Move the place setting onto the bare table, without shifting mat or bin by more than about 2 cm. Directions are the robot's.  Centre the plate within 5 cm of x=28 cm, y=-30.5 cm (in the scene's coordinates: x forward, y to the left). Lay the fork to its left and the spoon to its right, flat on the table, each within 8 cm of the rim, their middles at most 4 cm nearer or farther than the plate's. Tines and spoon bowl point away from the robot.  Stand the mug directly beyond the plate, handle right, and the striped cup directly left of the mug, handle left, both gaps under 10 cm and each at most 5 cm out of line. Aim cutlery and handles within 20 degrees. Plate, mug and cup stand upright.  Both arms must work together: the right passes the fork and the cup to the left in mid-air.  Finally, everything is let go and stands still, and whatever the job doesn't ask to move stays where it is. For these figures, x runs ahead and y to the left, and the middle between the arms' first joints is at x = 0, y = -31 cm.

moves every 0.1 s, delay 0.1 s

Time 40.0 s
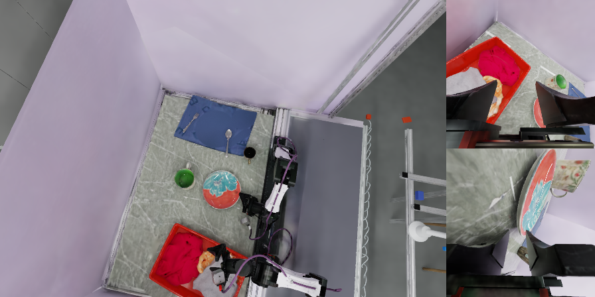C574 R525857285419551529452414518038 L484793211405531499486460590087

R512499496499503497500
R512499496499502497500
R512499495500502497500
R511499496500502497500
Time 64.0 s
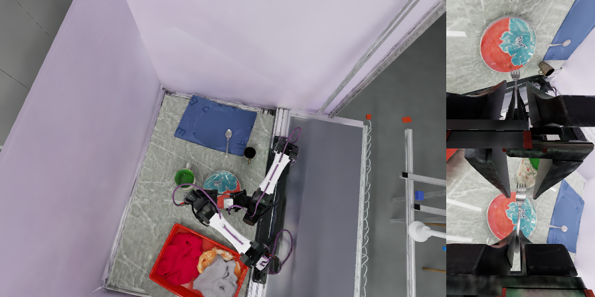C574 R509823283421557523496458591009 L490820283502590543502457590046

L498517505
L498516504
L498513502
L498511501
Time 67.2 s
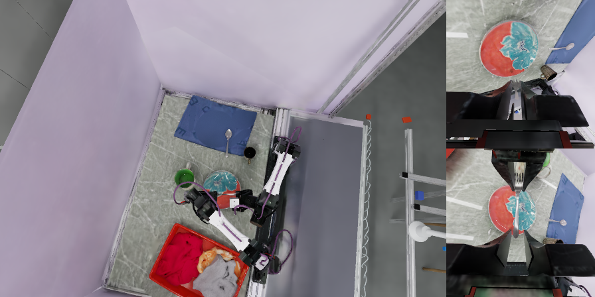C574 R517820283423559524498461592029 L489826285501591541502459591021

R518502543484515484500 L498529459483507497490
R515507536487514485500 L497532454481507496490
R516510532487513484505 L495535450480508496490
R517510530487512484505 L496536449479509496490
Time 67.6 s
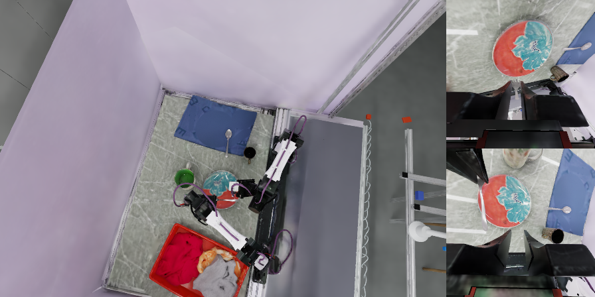C574 R520818295432569524507473596030 L489831277504595531506469595020

R517509529487511485500 L497534452479509496490
R516507529487512486500 L491537457480509496490
R517507527486511486500 L485539463481508497490
R517508527487511485500 L480541467483508497490
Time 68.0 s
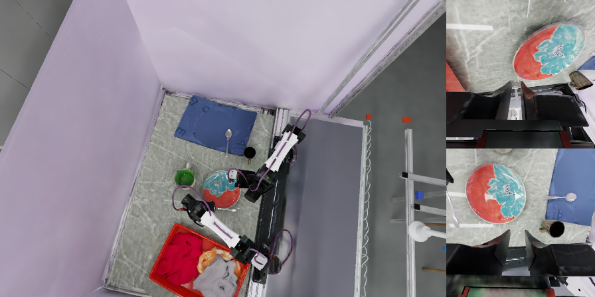C574 R523819304442578524516482597034 L487841267509598515511484598020

R518509531485512483500 L476541474486507498490
R519509533483513483500 L473538481489506500490
R518508525486510485500 L478524487493505502490
R519507524486509485505 L482519490495504502490
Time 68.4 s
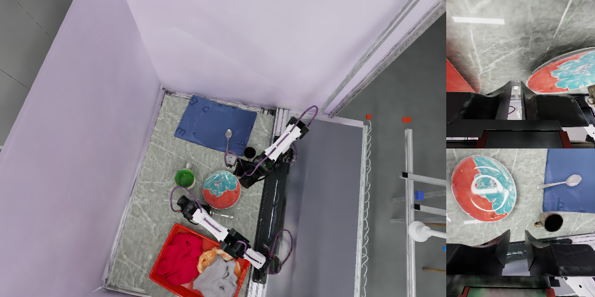C574 R525821316454586521529492595034 L482855262515599502516495599020

R520507524485508484505 L485515491496503502490
R522510532483510481505 L488509492497503502490
R523509538481512480500 L490506492497502502490
R524508534480511481500 L492502492498502502490
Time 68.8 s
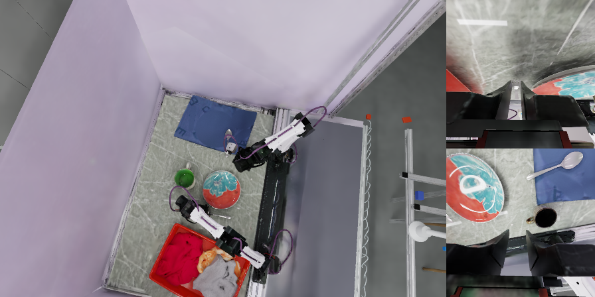C574 R528823327466593516542500591039 L479860262514599500518497598020

R525509531479509481500 L493499492
R525513528479508481500 L494499492
R524515527478508482500 L495499491
R519511514482503486500 L496498492
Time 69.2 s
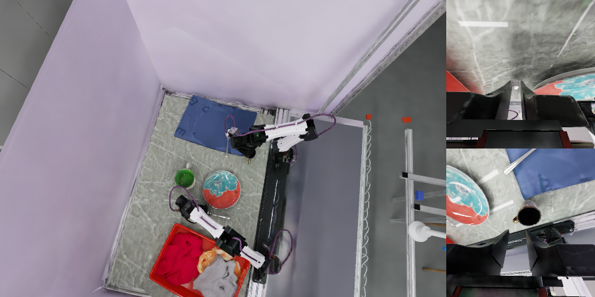C574 R532826341482598507559505581039 L478860261513599500519498598020

R516511509482502488505 L497501494
R513512505483501490505 L499503497
R512514507483503489500 L501505499
R511513508485503491500 L501506500
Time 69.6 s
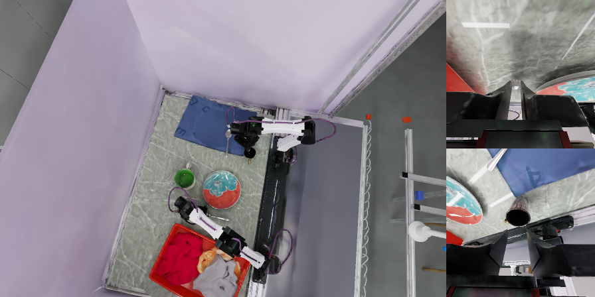C574 R536829349491600497566508575043 L477860260512599499519499598020

R508509503486501493500 L501507501
R507508500488501494500 L502507500
R505506499489501495500 L503508500
R505505498489502495500 L503508500
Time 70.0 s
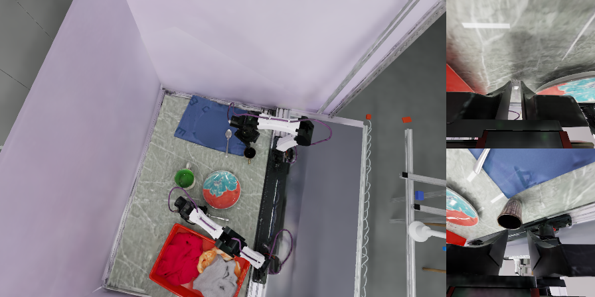C574 R538833353497600491569508572044 L477861260512599499520499598020

R504505498489502496500 L504508499
R504505499489503496500 L504508499
R505505498489502496500 L505509499
R503503496490502497500 L505508498
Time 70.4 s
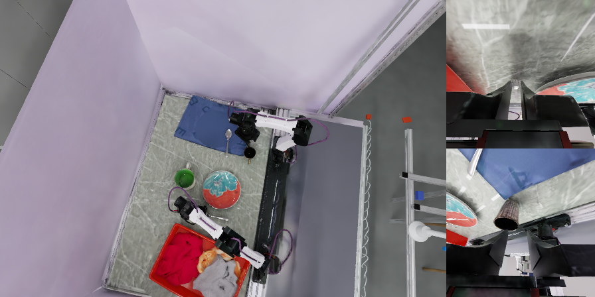C574 R539834356500599488571508570044 L477861260511599499520499598021

R502501493491501498500 L505508498
R502500491492500499500 L505508498499499497517
R501499491492501499500 L506508498499499497517
R501499491492501499500 L505507498499499498516
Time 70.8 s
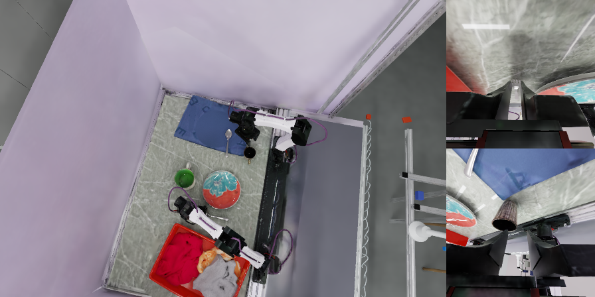C574 R539835357501599487572508569044 L476861260511599499520499598028

R501499491492501499500 L505505498
R501499491493501499500 L502502500
R502499493494501499500
R503499495496500499500
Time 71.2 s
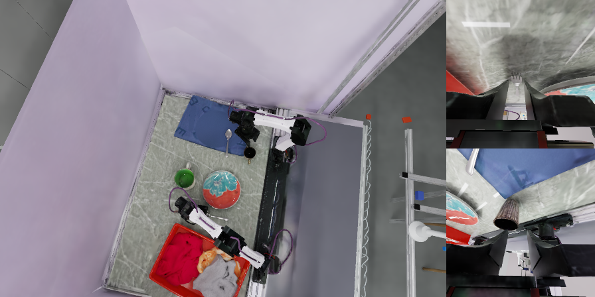C574 R539835355501598483572511568044 L477863259513599498520500598036

R503500497
R502500499
hold
hold
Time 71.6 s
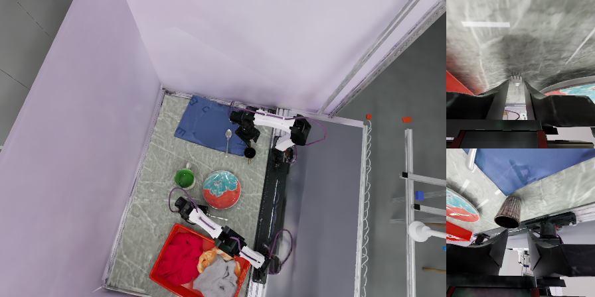C574 R539835354501598480572513568044 L477863259513599498519499598036

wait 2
R502505497 L501488501
R505511494 L502476501500500500500
R508518489 L503463502501504502500
R506522488502501502500 L503450505503507504500
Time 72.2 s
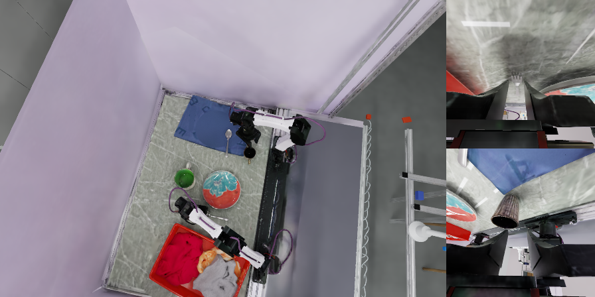C574 R541836353504598478573512568044 L478863259513599498519499598036

R501521488503501505500 L503444510507513509500
R497520489503501506500 L504441512509519513500
R494518492503502506500 L507441515511524516500
R493516493502502506500 L510447516511526517500
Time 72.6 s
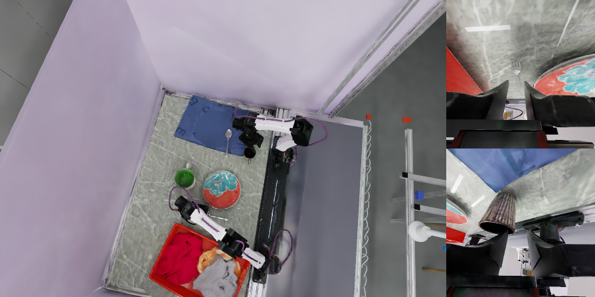C574 R546844349507597478572510569044 L478853260509600501528497596036

R492512495502502506500 L510455514511527516500
R492510495502502506500 L507461513511527516500
R491505496502501506500 L504461515511527517500
R492502497502501505500 L504460517512527518500
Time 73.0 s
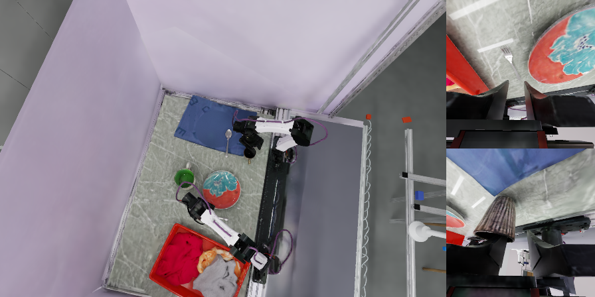C574 R546848347506597479572510568044 L482842263499600508549493587036

R492500499501501505500 L505458519513528518500
R493499499501501504500 L506457519514528519500
R493499499501501504460 L505457519514528519505
R494499499501501504460 L505457519514528518505
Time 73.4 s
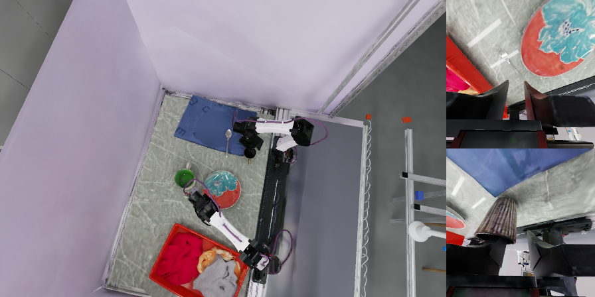C574 R546849347505598479572511568038 L485834266489598518569494572037

R494499499501501504467 L506457521514528518505
R498500500501500501486 L507458522515529517500
R499500500501500500487 L509458522515529517500
R499500501501500501487 L509457523515529517500
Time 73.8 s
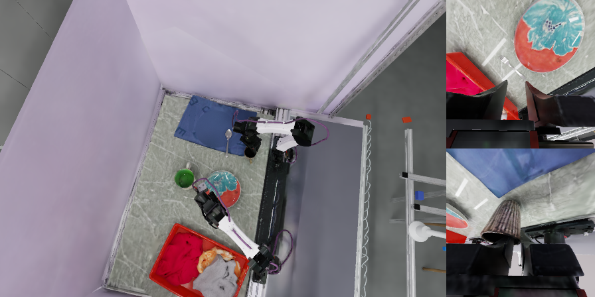C574 R545849347502598479573513568014 L487826268482594530584499554042

L509455524516529518500
L510455524516529518500
L511456523516530518500
L511455523516530518500
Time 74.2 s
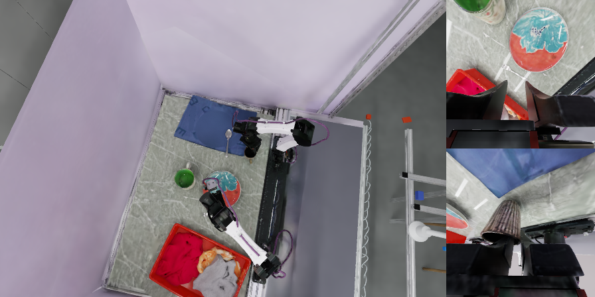C574 R545849347502598479573513568014 L489818272480588544594506533042

R499494501 L511455524516530518500
R499488501 L512454524516530518500
R500478501 L512456523515528516500
R500467501 L512457522515526516500
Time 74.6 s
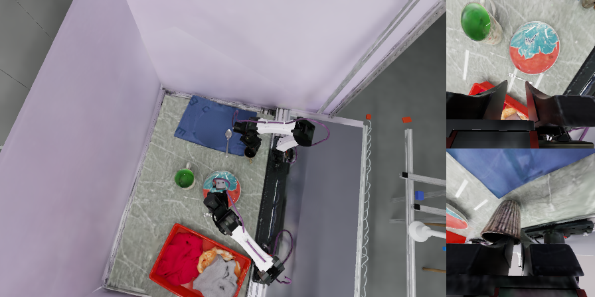C574 R545848347502598480572513568014 L491810275481581556598515511042

R499466500 L510464519513520512500
R501471500 L508468516511514510500
R505478499 L506473514510510507500
R506482499499500497490 L505475512509507506500
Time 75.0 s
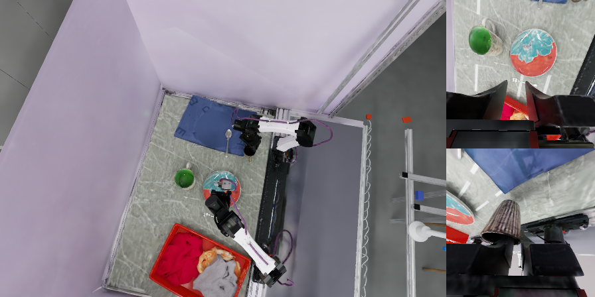C574 R543841347499598481572514568014 L493806277485577562598521498042

R503481499 L505475512509506506500
R502481500 L504475511509505506500
R501483500 L504477510508505505500
R501487499 L502481507506503504500
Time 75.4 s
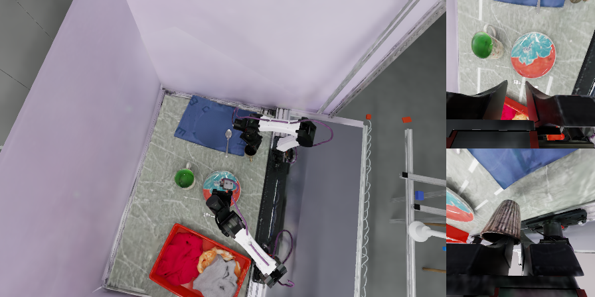C574 R544839347501598481572513568014 L493805279485575564597523495042

R501489499 L500488505503502502500
R501491499 L499494503
R500491500
R500491500 L499504500
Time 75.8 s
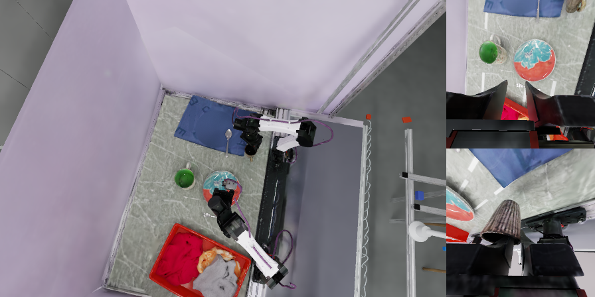C574 R544837347502598481572512568014 L494799281485570569596527493042

R500492500 L499505499
R501495500 L499505499
R501498499 L499505499
L499505499
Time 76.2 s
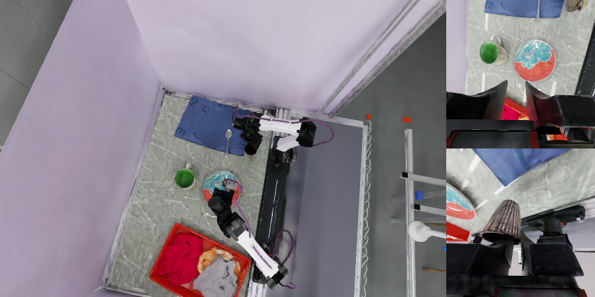C574 R544835347502598481572512568014 L494799281485570570596528493042

L500504499
L500504499
L500503499
L500501499
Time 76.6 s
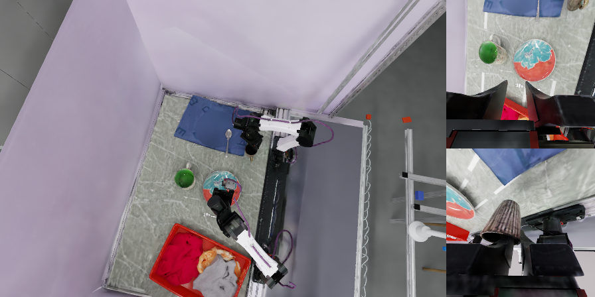C574 R544835347502598480573512568014 L494800281485571569596527493042

hold
hold
hold
R489496491498501502490
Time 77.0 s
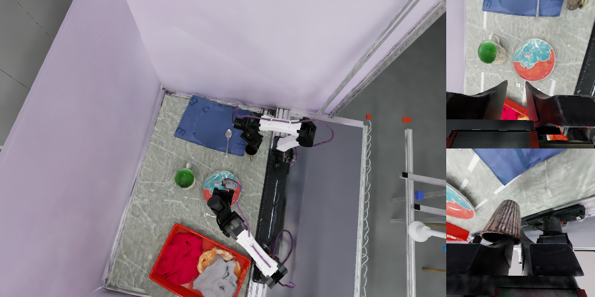C574 R544835347502598480573512568014 L494800281485571569596526493042

R479491482497501504490
R469487473496502505490
R463486468495503505490
R461488467494505505490
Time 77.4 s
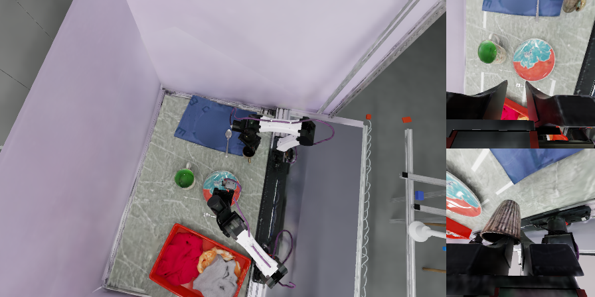C574 R540832343498598479571516569014 L494800281486571569596526493042

R469493475495506504490
R468492475495506504490
R466491474495506504490
R460488469494505505490
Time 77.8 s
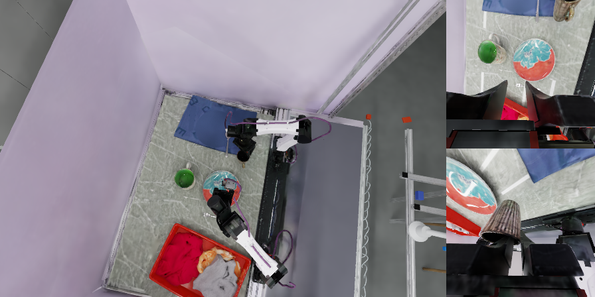C574 R532828335494597476572521567014 L494800281486571569596526493042

R466492473495505505490
R466491473495505506490
R464491472495505506490
R459488468494505507490
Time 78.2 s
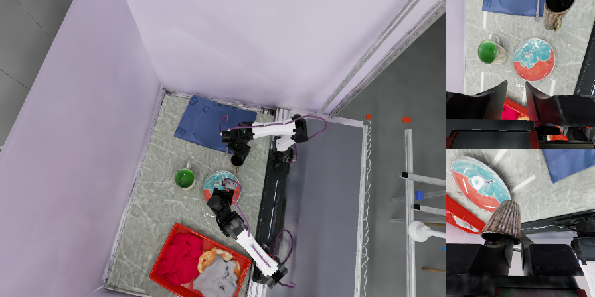C574 R523825328490596473572526564014 L494800281486571569596526493042

R463491473495504506490
R463491473495505506490
R463490473495505506490
R461489471495504507490
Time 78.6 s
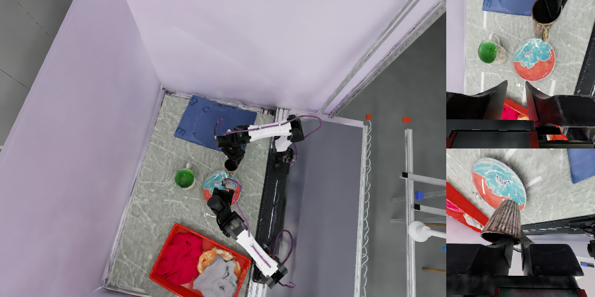C574 R515821320485594471573530562014 L494800281485571569596526493042

R463490473495503507490
R467492476495503507490
R472493480496503506490
R475494482496503506490
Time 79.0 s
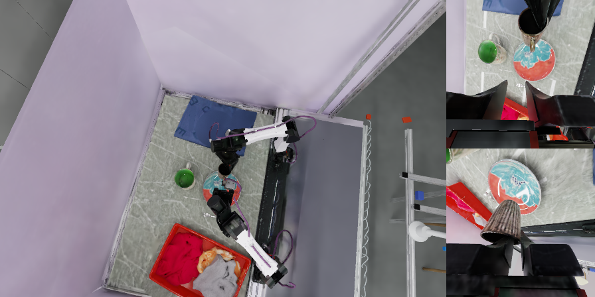C574 R507818314481593469573535559014 L494800281485571569596527493042

R477495484496502505490
R478496486497502505490
R479497487497501505490
R480497487497501505490
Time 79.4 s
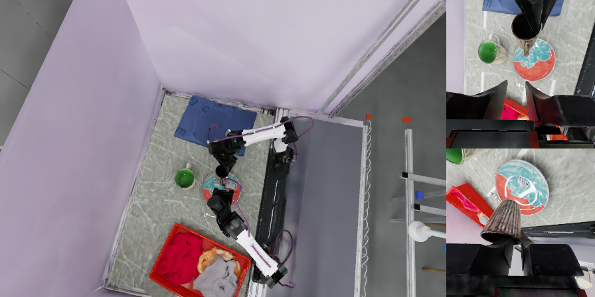C574 R504817311479592468573537557014 L494800281485571569596527493042

R481497487497501505490
R481497488497501505490
R483498489498501505490
R485499491498500505490
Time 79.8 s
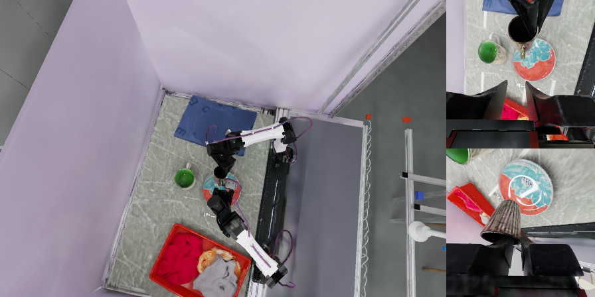C574 R502816310478592467573538557014 L494800281485571569596527493042

R486499492498500504490
R486499493498500504490
R486500493498500504490
R488500494498500504490
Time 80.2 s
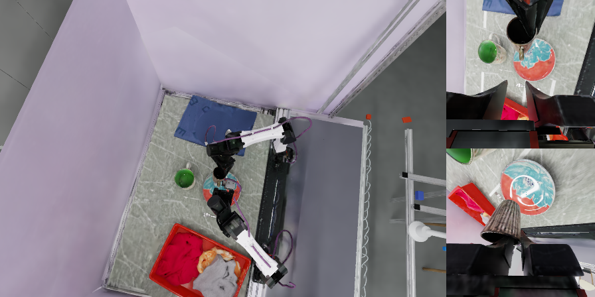C574 R501816309477592467573539557014 L494800281485571569596527493042

R489500494498500504490
R492499495499500503490
R495499497
R498500498
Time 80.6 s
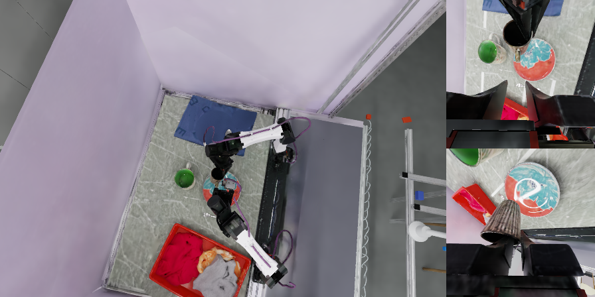C574 R498816308474590466572541556014 L494800281485571569596527493042

hold
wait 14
L499505505501498500500
L498509511502497500500
L497515520502495501500
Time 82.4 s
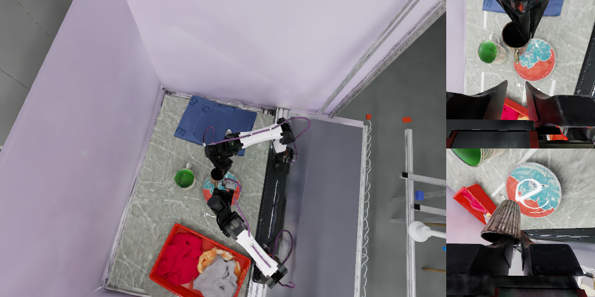C574 R498816307474590466572542556014 L494800281485571569596527493042

L496522524502493500500
L495524519500494499500
L493523516500494499500
L492519513500495500500
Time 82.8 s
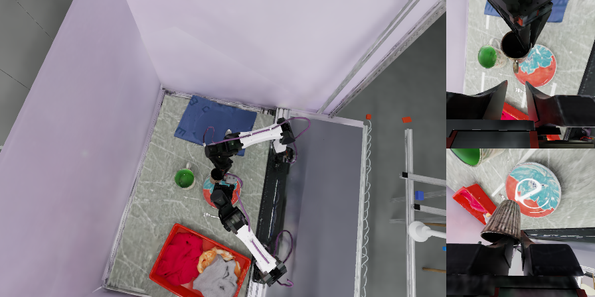C574 R498816307474590466572542556014 L494803287483570570596528496042

L493518512501496500500
L495518511
L496519509
L496517508
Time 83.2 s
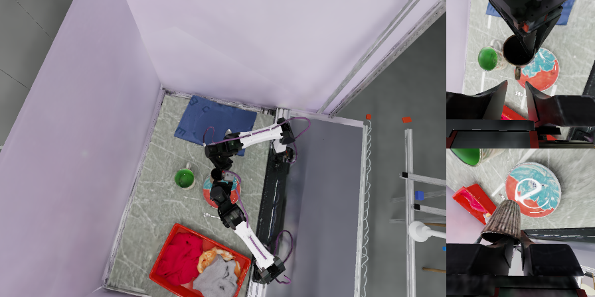C574 R498816307474590466572542556014 L492806291480569570596528499042

L498516507
L498516506
L498516506
L498516504
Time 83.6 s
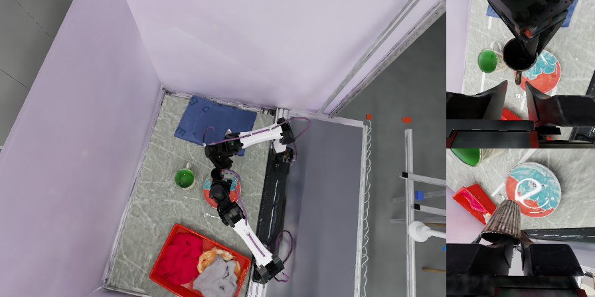C574 R498816307474590466572542556014 L491807293480568570596529500042

L499514502
L500513500
L500511499
L501511499
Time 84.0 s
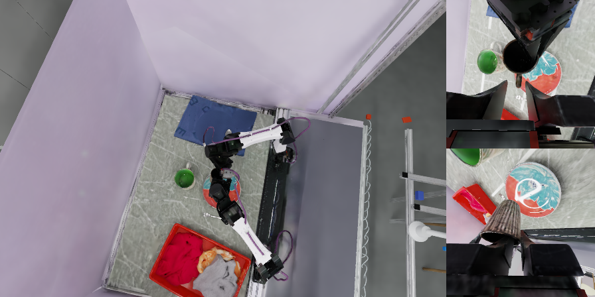C574 R498816307474590466572542556014 L491809294479568570596529500042

L501511499
L501510499
L500506499499499499460
L499502500500500500460
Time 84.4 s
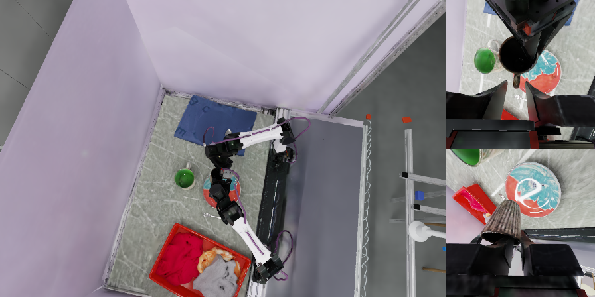C574 R498816307474590466572542556014 L491811294480569569596528500036

L499500500500500500470
L499500501500500501488
L498500500500500501488
L498500500500500501488
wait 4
R501500500499500500521
R501500500499500500521
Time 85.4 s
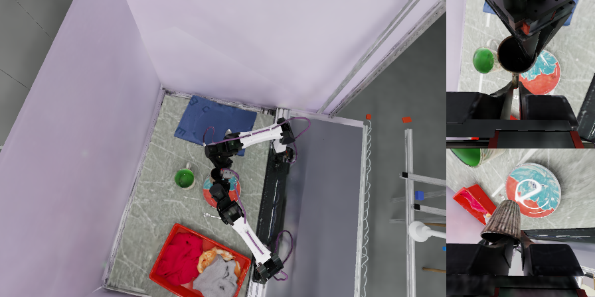C574 R498816307474590466572542556014 L491811294480569569596527501013

R501500500499500500519
L500495501
R500501502 L500490502
R500501503 L500489502
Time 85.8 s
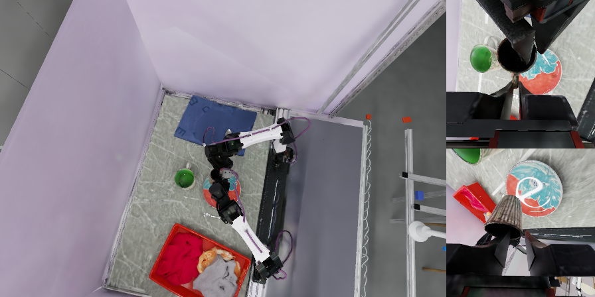C574 R498816307474590464572542556034 L491814293480571567596526501013

R500501503 L500490502
R500493510 L500490501
R500484517 L500490501
R502477527502502499500 L500490501
R503473536503503498500 L501490502
